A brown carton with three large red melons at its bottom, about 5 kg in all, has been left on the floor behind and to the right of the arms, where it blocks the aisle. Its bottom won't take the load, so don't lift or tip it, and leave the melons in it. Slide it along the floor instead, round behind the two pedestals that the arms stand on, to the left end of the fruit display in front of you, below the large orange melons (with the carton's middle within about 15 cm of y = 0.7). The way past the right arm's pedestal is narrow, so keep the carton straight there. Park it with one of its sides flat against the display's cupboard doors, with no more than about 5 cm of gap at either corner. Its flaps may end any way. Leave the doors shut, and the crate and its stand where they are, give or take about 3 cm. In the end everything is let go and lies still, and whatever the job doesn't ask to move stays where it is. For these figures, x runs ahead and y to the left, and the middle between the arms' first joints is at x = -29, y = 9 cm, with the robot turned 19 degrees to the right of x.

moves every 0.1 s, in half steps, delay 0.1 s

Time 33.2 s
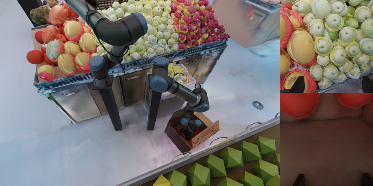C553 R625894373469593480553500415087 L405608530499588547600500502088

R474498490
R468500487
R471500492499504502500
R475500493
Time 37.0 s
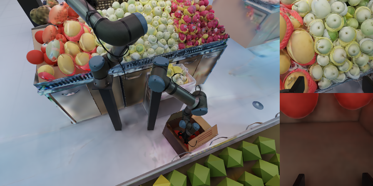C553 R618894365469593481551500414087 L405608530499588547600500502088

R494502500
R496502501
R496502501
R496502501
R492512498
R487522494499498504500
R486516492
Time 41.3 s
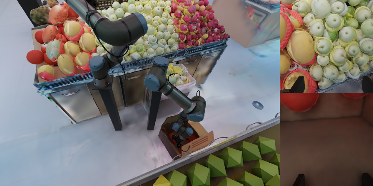C553 R595892354466593485541500409087 L405608530499588547600500502088

R479496494
R481496494
R481498494
R476496491499504502500
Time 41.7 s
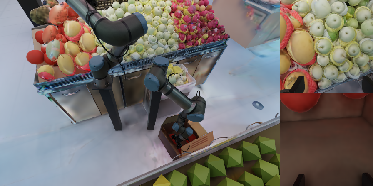C553 R594891354466593485540501409087 L405608530499588547600500502088

R483498495
R478496489
R487498496
R479496488
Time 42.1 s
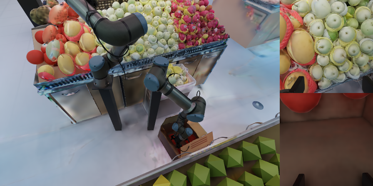C553 R592891354465593486539501408087 L405608530499588547600500502088

R487498494
R484498491
R490498497
R484498491
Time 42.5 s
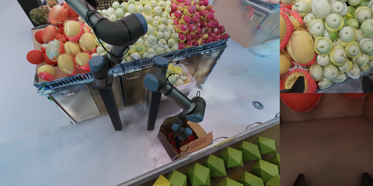C553 R591891353465593486539501408087 L405608530499588547600500502088

R488498497
R488498497
R487498496
R487498496
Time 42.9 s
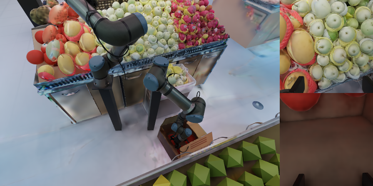C553 R590891352465593486539500408087 L405608530499588547600500502088

R487498496
R488498499
R488498499
R488496499
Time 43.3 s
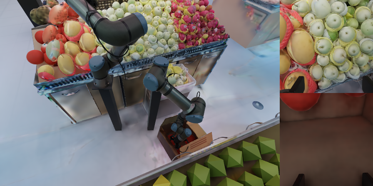C553 R590890352465593486539500408087 L405608530499588547600500502088

R488496497
R490498497
R492500498
R494498498
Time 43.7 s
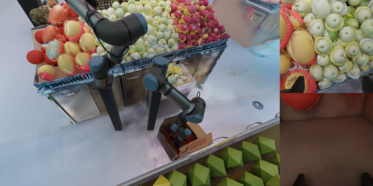C553 R589890352465593486539500408087 L405608530499588547600500502088

R494498498
R500500500
hold
R502500501
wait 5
R528490504499498496500
R603460519499498487500
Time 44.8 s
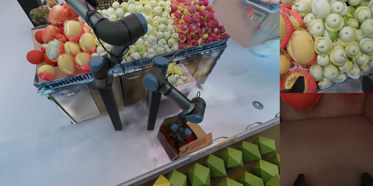C553 R589890352465592486539500408087 L405608530499588547600500502088

R705416553500496477500
R795368604505494468500
R711402584505494476500
R721380628507494475500
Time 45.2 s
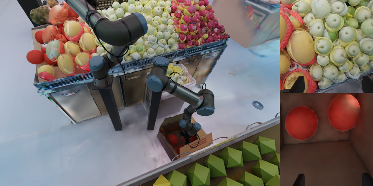C553 R625875363478597486541496409087 L405608530499588547600500502088

R727356680512494472500
R704368667511494476500
R668368682514494479500
R636368698516494482500
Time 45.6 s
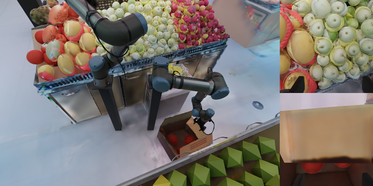C553 R660853390493599492544496410087 L405608530499588547600500502088

R621380679515494484500
R578406641512496489500
R540442591508498494500
R534448578506498495500
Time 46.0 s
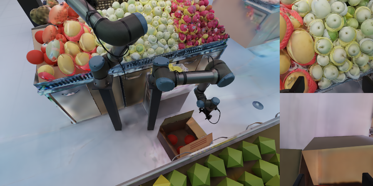C553 R677836415501600499546499411087 L405608530499588547600500502088

R511486520
hold
hold
hold
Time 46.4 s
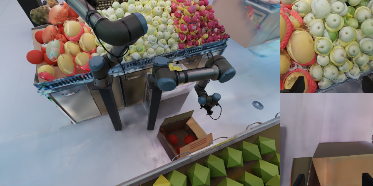C553 R681830425502600501547500412087 L405608530499588547600500502088

hold
R504504499
R514518496
R525540486
R532564476
R537582467
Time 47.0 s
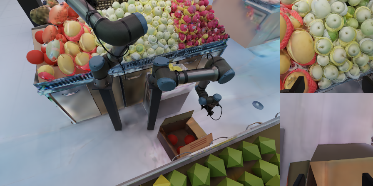C553 R684834424503600501547500412087 L405608530499588547600500502088

R540598462
R540608455
R537614450
R531616444
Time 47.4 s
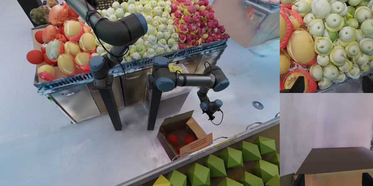C553 R693851418503600501547500412087 L405608530499588547600500502088

R522616440499502502500
R513612439
R503606438
R494596442
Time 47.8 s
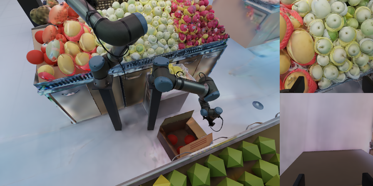C553 R698870408503600501546500411087 L405608530499588547600500502088

R485586444
R479572450
R475560455502502501500
R475548464
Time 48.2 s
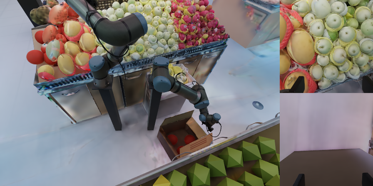C553 R697885398503600501546500411087 L405608530499588547600500502088

R477536472
R482522482
R488512492
R495506496
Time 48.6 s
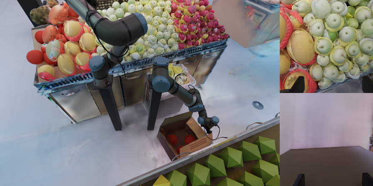C553 R694890394503600502545500411087 L405608530499588547600500502088

R494504498
R494504498
R494504498
hold
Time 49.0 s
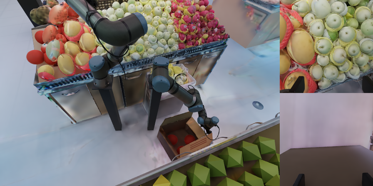C553 R694890394502600502545500411087 L405608530499588547600500502088

R494502498
R494502500
hold
R506498500
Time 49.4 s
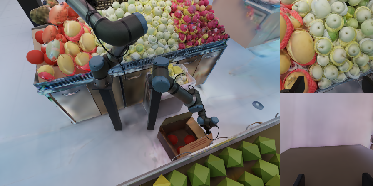C553 R693891393502600502545501411087 L405608530499588547600500502088

R504498499
hold
R494504500
hold
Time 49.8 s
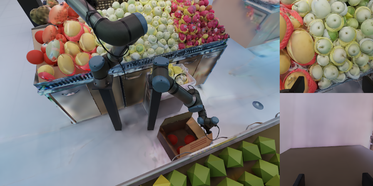C553 R693891393502600502545501411087 L405608530499588547600500502088

hold
R496502501
R496502501
hold
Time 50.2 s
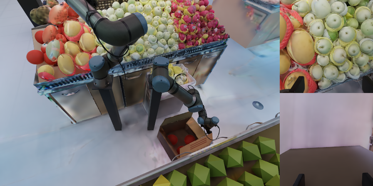C553 R693890393502600502545500411087 L405608530499588547600500502088

R504498501
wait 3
R496498501498498501500
R491498502
R486498498
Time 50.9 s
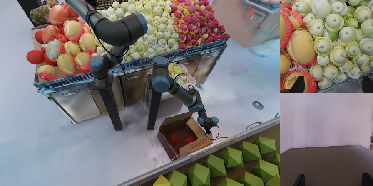C553 R693890394502600501546500411087 L405608530499588547600500502088

R487498494
R484502491
R481506488
R477508487
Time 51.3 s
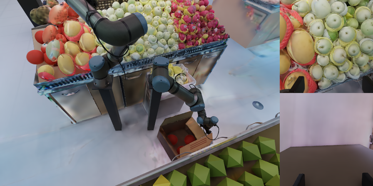C553 R692890393503600501546500411087 L405608530499588547600500502088

R471508483499502504500
R466508482498502506500
R456510479498502508500
R453508474496504507500
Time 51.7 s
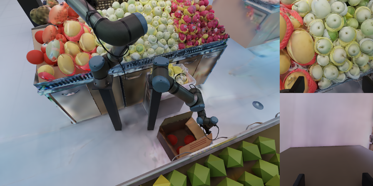C553 R690890392502600501546500411087 L405608530499588547600500502088

R467510484496502505500
R468508487
R465508486499502504500
R463506485498504506500
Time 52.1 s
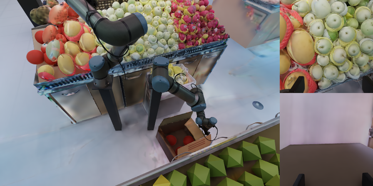C553 R686890390501600499545499411087 L405608530499588547600500502088

R465506486498504506500
R447510483500504508500
R452504478498504506500
R467508484
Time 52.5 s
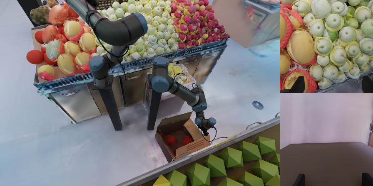C553 R682890388499600499544499410087 L405608530499588547600500502088

R468506487499502504500
R467506486498502506500
R465506486498504508500
R467506486498502506500
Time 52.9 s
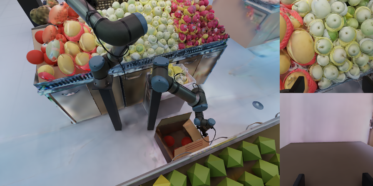C553 R679890386498600498544499410087 L405608530499588547600500502088

R467508486
R466506488499502504500
R466506488498502506500
R462506487498504506500
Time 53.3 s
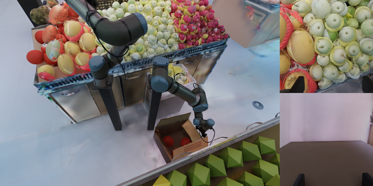C553 R676890384497600498543499410087 L405608530499588547600500502088

R466506488498502506500
R464506488
R466508488
R464508488498502506500
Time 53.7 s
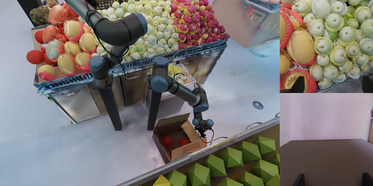C553 R672890383495600497542499409087 L405608530499588547600500502088

R466508488498502506500
R462506487498502506500
R462506487498502506500
R463506489498502506500
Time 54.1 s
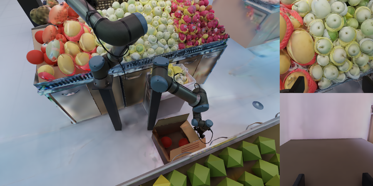C553 R668891381494600496541499409087 L405608530499588547600500502088

R465506490498502506500
R453508489498502506500
R451506484498504508500
R463508489
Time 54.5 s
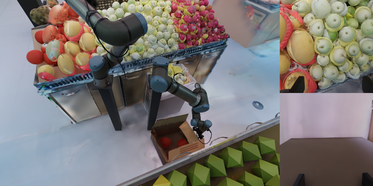C553 R665891380492600496541499409087 L405608530499588547600500502088

R467506491
R469508491
R471506492
R473506492499502504500
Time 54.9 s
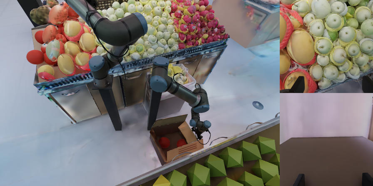C553 R662891379491600496540500408087 L405608530499588547600500502088

R471506494
R473506494498502506500
R473508494
R471508494
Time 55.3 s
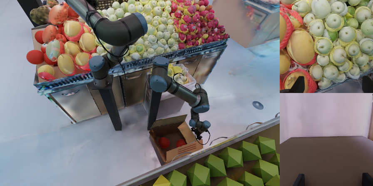C553 R660891378490599495539499408087 L405608530499588547600500502088

R473508494
R471508494
R474506495
R473506494498502506500
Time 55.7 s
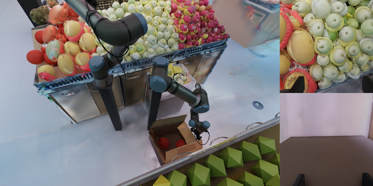C553 R658891377490599495539499408087 L405608530499588547600500502088

R476506497
R476506495
R480504498
R480504498
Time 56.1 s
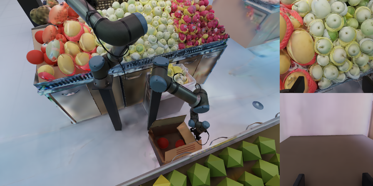C553 R656891377489599494539499408087 L405608530499588547600500502088

R480506498
R482508497
R480508496
R478506496
R476506495
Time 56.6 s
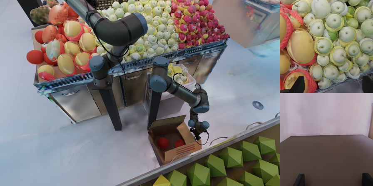C553 R656892377489599494539499408087 L405608530499588547600500502088

R476506495
R478504496
R478504496499500504500
R480504496
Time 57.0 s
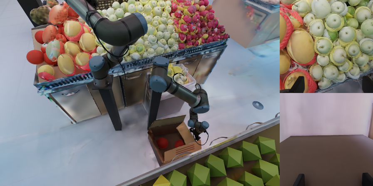C553 R654892376489599494539499408087 L405608530499588547600500502088

R486504498
R488506499
R488506499
R500500500500500500500
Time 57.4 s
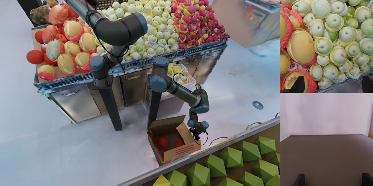C553 R654892376488599494539499408087 L405608530499588547600500502088

hold
R502500501
hold
hold
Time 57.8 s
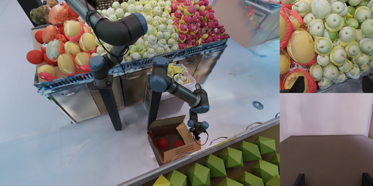C553 R654892376489599494539499408087 L405608530499588547600500502088

R496502501
R496502501
R496502501
R496502501
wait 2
R495500496501502502500
R492500493
R488500492501504502500
R486500492
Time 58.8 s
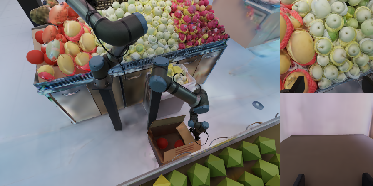C553 R654892376488599495538500408087 L405608530499588547600500502088

R481500493
R479500494
R475500493
R471502494500504500500
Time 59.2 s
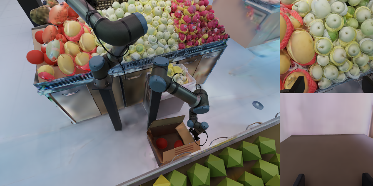C553 R652892375488599495537500407087 L405608530499588547600500502088

R467502492
R463504491
R461502491
R461504491499502502500
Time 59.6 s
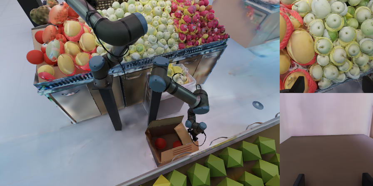C553 R647892374488599495536500407087 L405608530499588547600500502088

R460504493
R462504493499504502500
R459504492
R457504492
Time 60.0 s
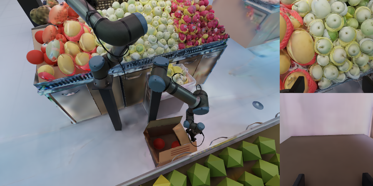C553 R643892373488599495535499406087 L405608530499588547600500502088

R446504491502504501500
R441500487
R431504486
R438500484499506502500
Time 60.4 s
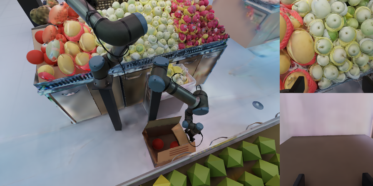C553 R640892373488599495535500406087 L405608530499588547600500502088

R420504483501506502500
R427500479500506500500
R469506493
R432502482
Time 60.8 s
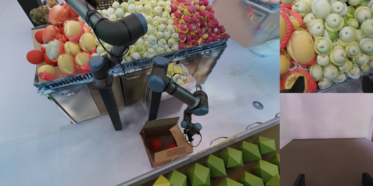C553 R633893372488599495533500406087 L405608530499588547600500502088

R463502491499502502500
R447500481
R469502493
R454500485500504500500
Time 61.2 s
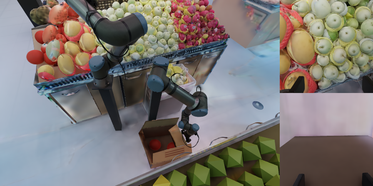C553 R627893371488599496533500405087 L405608530499588547600500502088

R463502491
R443500481
R459502492499502502500
R451500482
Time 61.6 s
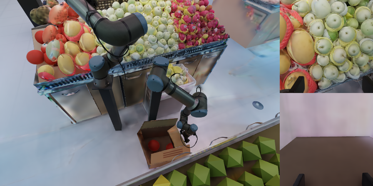C553 R624893371488599496532500405087 L405608530499588547600500502088

R468502495
R451500488
R461500491499502502500
R459502492
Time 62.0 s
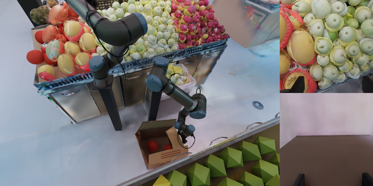C553 R617893369488599496531500405087 L405608530499588547600500502088

R470502496
R459504492
R449500487500504500500
R457502492
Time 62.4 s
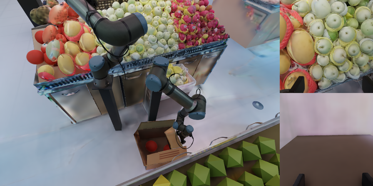C553 R613893368488599496530500405087 L405608530499588547600500502088

R445502488
R450500486
R450502492
R446500486
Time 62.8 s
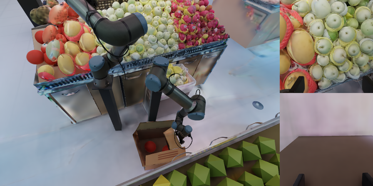C553 R608893367488599496530500404087 L405608530499588547600500502088

R456502494499502502500
R456502494
R466504496
R450502492
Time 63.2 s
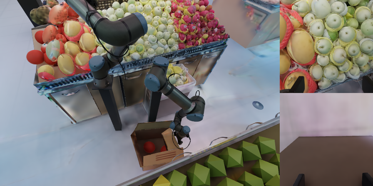C553 R604893366488599496529500404087 L405608530499588547600500502088

R445502488499504502500
R454502495
R438500490
R468502497
